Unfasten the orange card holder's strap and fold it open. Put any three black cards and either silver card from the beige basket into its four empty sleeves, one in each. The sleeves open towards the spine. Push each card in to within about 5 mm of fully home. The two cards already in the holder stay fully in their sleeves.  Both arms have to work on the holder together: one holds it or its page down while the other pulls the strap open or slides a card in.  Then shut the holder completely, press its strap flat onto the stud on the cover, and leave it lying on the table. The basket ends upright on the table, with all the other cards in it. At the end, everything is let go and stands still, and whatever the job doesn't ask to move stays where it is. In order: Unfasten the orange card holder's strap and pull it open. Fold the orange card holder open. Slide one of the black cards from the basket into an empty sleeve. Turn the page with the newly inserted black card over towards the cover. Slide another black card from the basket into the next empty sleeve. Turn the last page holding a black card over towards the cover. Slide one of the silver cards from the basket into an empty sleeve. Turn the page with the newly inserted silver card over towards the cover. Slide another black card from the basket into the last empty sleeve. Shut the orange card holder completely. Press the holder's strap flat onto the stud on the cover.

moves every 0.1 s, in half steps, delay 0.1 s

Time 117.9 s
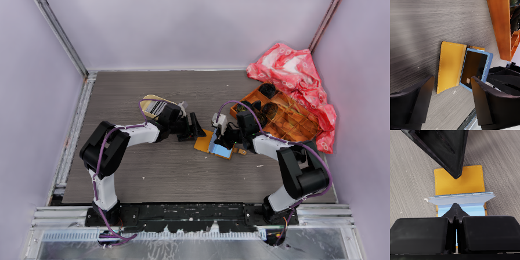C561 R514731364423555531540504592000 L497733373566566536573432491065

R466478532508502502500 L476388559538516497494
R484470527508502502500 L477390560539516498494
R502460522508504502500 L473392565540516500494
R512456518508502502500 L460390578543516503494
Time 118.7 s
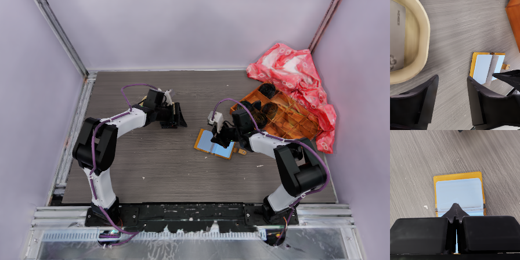C561 R513730365424556532542504591000 L479730383557573537582446481049

R514446510509496503500 L472412575537512502494
R505454508509494503500 L465424578537510505494
R497462507508494505500 L460434574534512509494
R497464507508494505500 L447436584536512515494
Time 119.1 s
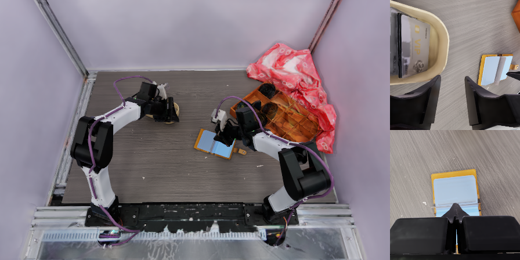C561 R515728365424556533543504590000 L471728389554575538584452475041

R495464508508494505500 L459434579535508510494
R497464509508494505500 L450434585536506512494
R497466509508496505500 L445438584539506515494
R497476507507498503500 L437436594538508518494
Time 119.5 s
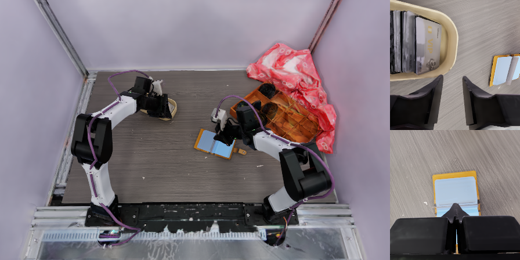C561 R514725366423555533541502591000 L463728395549578538587459471033

R498490501 L451434586539506513494
L449434590539506515494
R502504499 L450434588540508517494
L447432594541508519494
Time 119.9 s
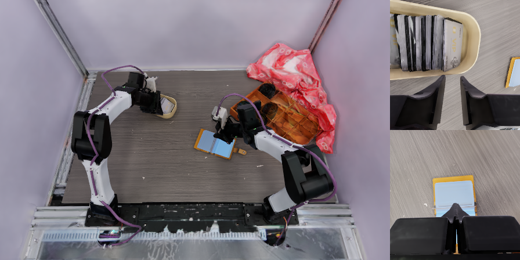C561 R514723366423554534541501591000 L453729401543581540589468468025

L452430591540506514494
L458440582540506514494
L471446576539506513494
L480450572538506511494
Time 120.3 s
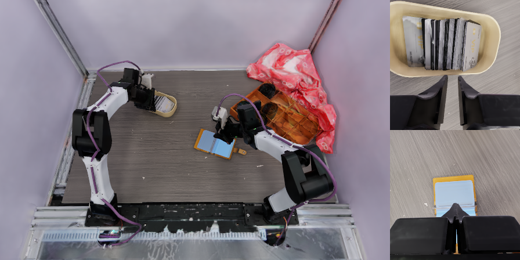C561 R514723366423554533541501591000 L445731406537583541591477465017

L485448572539504508494
L487440575539504505494
L491434578541504504495
L491434578541502504495
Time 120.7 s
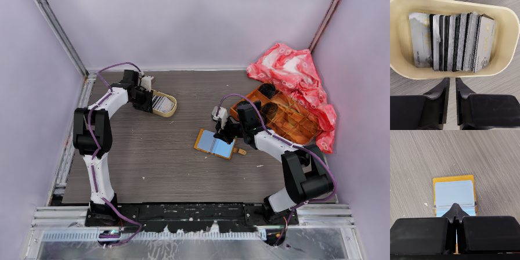C561 R514723366423554533541501591000 L442734406534585541591481463009

L493434578540502503495
L495432580542502502495
L496430579542502502500
L501426578540502500500
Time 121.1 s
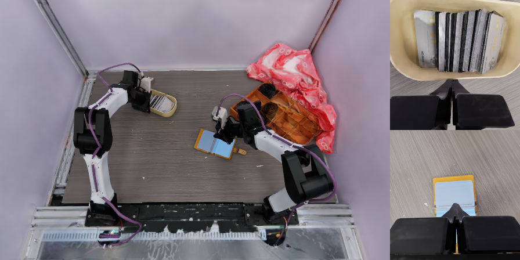C561 R514723366423554533541501591000 L440737407532586541591484462000

L504422576539502498500
L506422575539502498500
L507420574540500496500
L507418574540500496500
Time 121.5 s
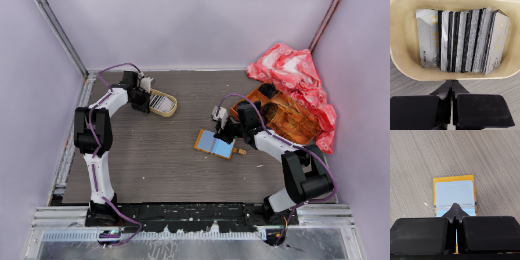C561 R514723366423554534541501591000 L439737408531586541591486461000

L507422569538500497500
L508428559534500497500
L507442543527500497500
L506456527519500497500
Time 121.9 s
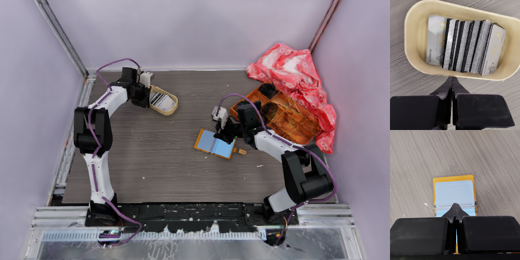C561 R514723366423554534541501591000 L440732415532580550591489460000

L505464516512500497500
L503476508508500497500
L502492499
L502508492
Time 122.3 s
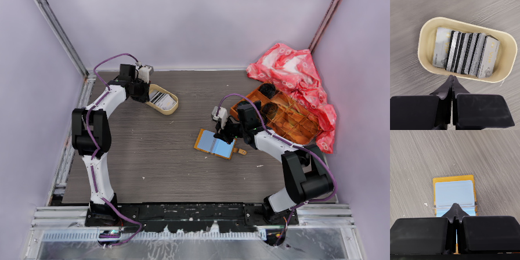C561 R514723366423554534541501591000 L440726418533575557591492459000

L501516487493500500500
L501516487493500500500
L501516487493502500500
L501516487493502500500
L501514487493502500500
L501514490493500500500
L502514492
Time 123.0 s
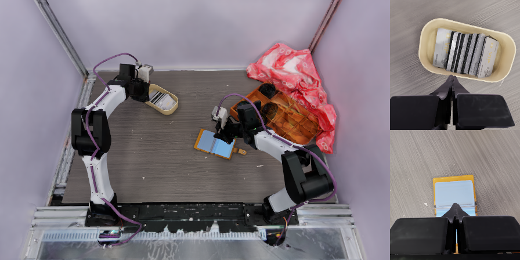C561 R514723366423554534541501591000 L440726418532576556591492459000

L501510494
L502510496
L502508499
L502508499
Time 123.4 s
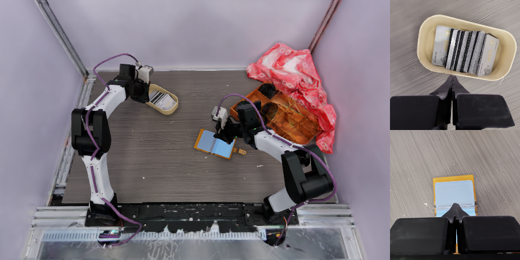C561 R514723367423554534541501591000 L440726417533577555591491459000

L502508499
L502506499
L502506499
L500506500
L500506500
L500506500
L500506500
L500506500
L500506500
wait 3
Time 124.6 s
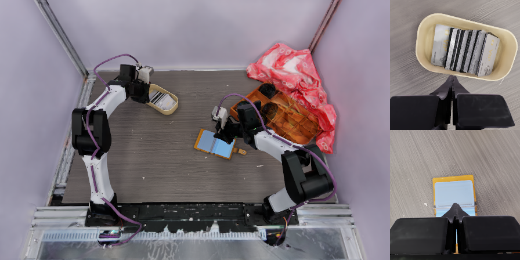C561 R514723367423554534541501591000 L440727417533577555591491459000

hold
R478502521501502502540 L500492514500504500500
R457502544502504503540 L499486527500508500500
R452500548503506505540 L499482532500508500500
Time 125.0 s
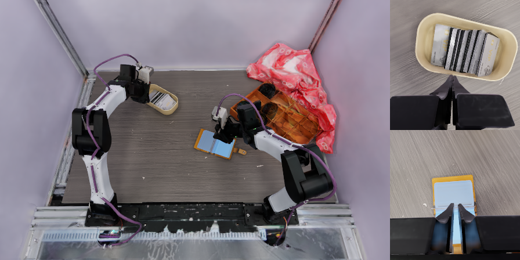C561 R514725368423554534542502591038 L441728418533577554590490458000

R438488559507506507512 L495480537503510501500
R430478565509506511508 L492482536501510502500
R436474563511506510500 L492486532501510502500
R433480565509508511500 L494492535501512502500
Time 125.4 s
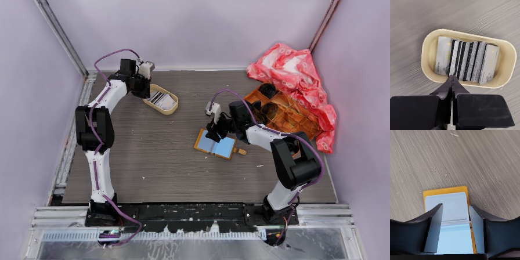C561 R506727377423552537545502589050 L441726425536576554589490455000

R433482562508508509500 L495498532498512501500
R437480557508508509500 L496496531498512501500
R433480562508508509500 L495502529498512501500
R432480563509508511500 L496510524498512501500
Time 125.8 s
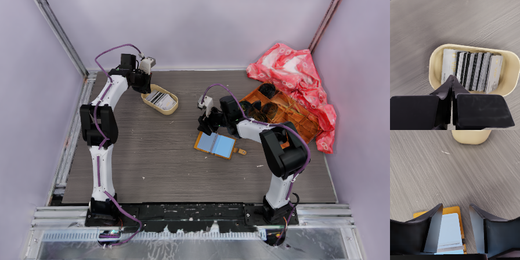C561 R499728385424550541548502588050 L441727431538576552587490451000

R437478557508506509500 L496510519498512501500
R433480558508506509500 L496520512498512501500
R430480557508508509500 L495528503498512501500
R435478554508506509500 L494522502500512500500
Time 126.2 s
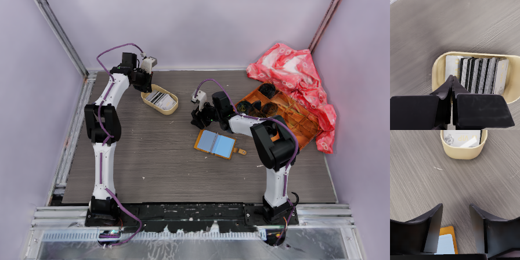C561 R491728394424547545551502586050 L441731433540577549584490447000

R432484554508506509500 L495510503503508501500
R436488549507506510500 L495502503503506501500
R437486550507508510500 L495494503
R448484534505506508500 L495494503
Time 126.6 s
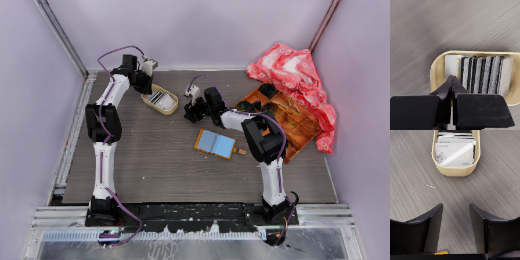C561 R483729403424544548554502584050 L441733433542578548583489445000

R454488525506504506500 L495494503
R458490520506502506500 L495494503
R458492520507502507500 L495494503
R460496516506502506500 L497494502
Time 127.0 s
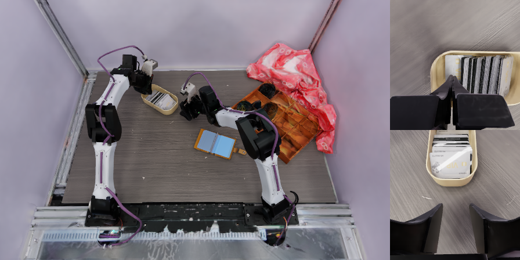C561 R480731407425543550556502583050 L441733433542577547582490444000

R463494512506502506500 L499494503
R463488512507502507500 L501494502
R463484512507500507500 L501494502
R463484512507500507500 L501496502
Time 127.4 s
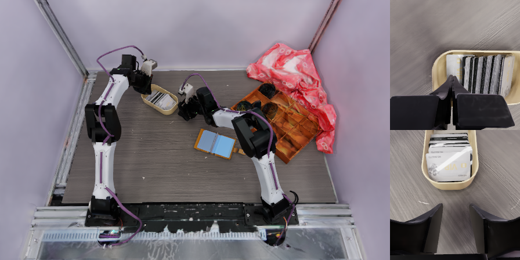C561 R478733408425543551558502582050 L440733433542577548582490444000

R465484513506500506500 L501496502
R469482508506500506500 L501494502
R472480504508500505500 L501496502
R475478502508498505500 L501496502
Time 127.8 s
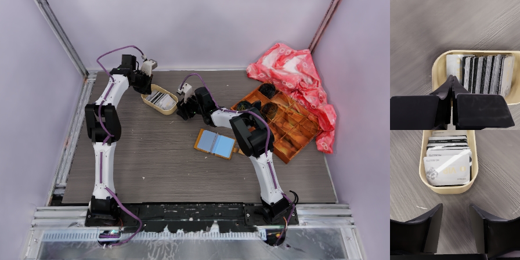C561 R476734409426542552558502581050 L440733433542577548582490444000

R474478500506498506500 L501496502
R476480499505498504500 L501496502
R477482498505498504500 L501496502
R478484500505498504500 L501496502
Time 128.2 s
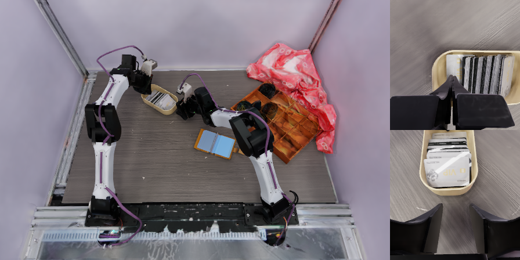C561 R475733409425541553558502581050 L440733433542577548582490444000

R486488500 L501496502
R495492503 L501496502
R502498503 L501496502
R504500502 L501496502
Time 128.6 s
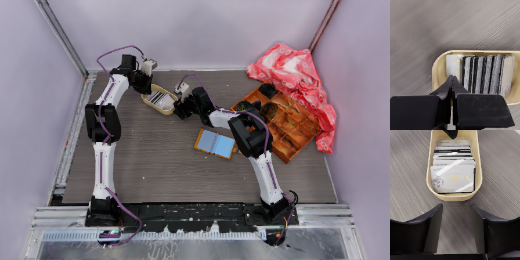C561 R473731409424538553557501582050 L440733433542577548582490444000

L501496502
L501496502
L501496502
L501496502
L501496502
R498502501 L503500501
R494502502 L508504497
R491502501 L508506495
R489502502 L511510491
R488504500 L508514487
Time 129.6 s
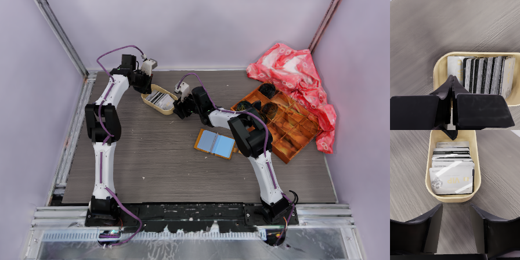C561 R472731410424538553558501582050 L440734434542577548582490444000

R487504499 L510508489
R488506496 L511500491
R490506492 L512498492
R492508491 L511496491
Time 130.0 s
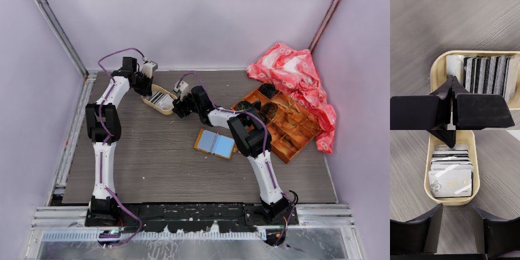C561 R471731411424537554558501582050 L441737433542577548582490444000

R493508490 L509490492
R493508490 L509490492
R495508492 L508490490
R496508493 L508490490
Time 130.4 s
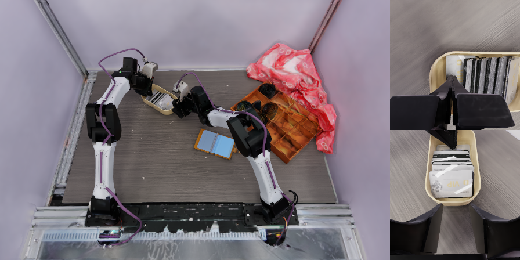C561 R471731411424537553558501582050 L441737433542577548582490444000

R500506496 L508490490
L505490492
L499490498
L494492502
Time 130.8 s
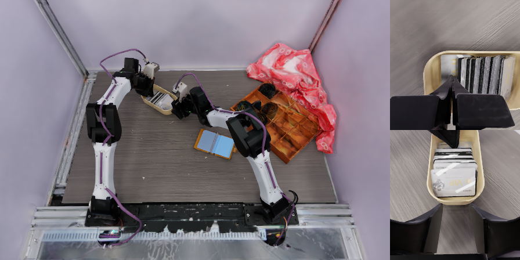C561 R471732410424539553558501582050 L443736432543577547582489443000

L492498503
L494502502
L494502502
L494500502
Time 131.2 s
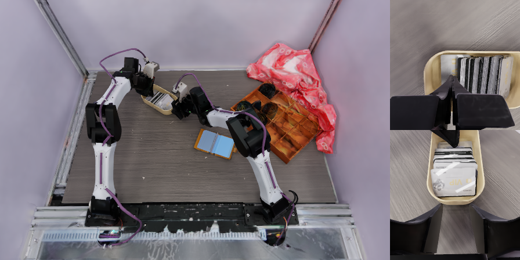C561 R471732410424539553558501582050 L442735432542577548582490444000

L496500500
hold
L501500497
L507498496
L512498490
L517498486
L522498486
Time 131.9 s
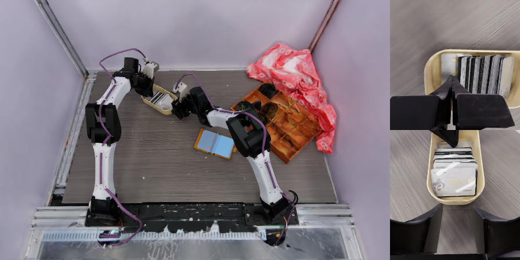C561 R471732410424539553558501582050 L442736431541578547583490445000

L527496490
L526498495
L526500493
L528502491
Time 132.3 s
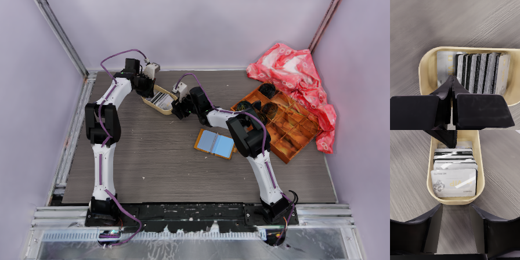C561 R471732410424539553558501582050 L444735430541578548583491445000

L527504490
L525502491
L522502493
L518504495
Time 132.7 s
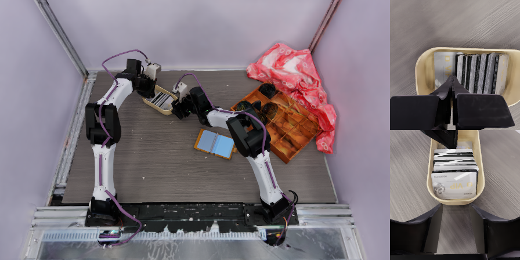C561 R471732410424539553558501582050 L445735429540577549583491445000

L518504495
L518504495
L518504495
L517504494
L516504495
L511504495
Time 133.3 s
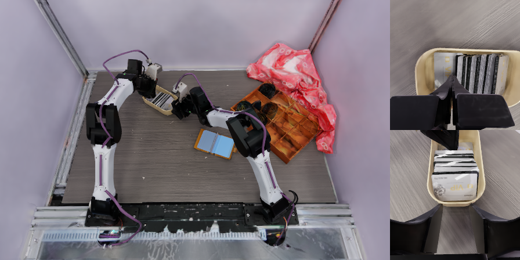C561 R471732410424539553558501582050 L446735429541577549583491445000

L505502497
L505502497
L505500497
L505502497
L503500498
L503500498
L503500498
L503500498
L503500498
L503502498
L507500496
L509500492
L512502490
L514500489
